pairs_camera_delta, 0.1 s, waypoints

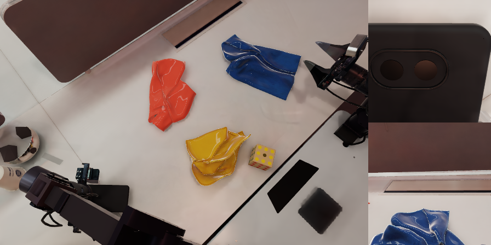R 387 -205 700, -76 -59 26, 65 -68 35, 88. L -263 218 682, 0 35 94, 2 -93 35, 76. Camera 743, 0 -37 -93

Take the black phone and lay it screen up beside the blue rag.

R: position x=-32 y=+24 z=-23 rotation rx=-11.7 ry=-13.3 rz=-12.0 | L: position x=+41 y=-50 z=-67 rotation rx=+14.6 ry=-3.9 rz=+3.5 grip=-41
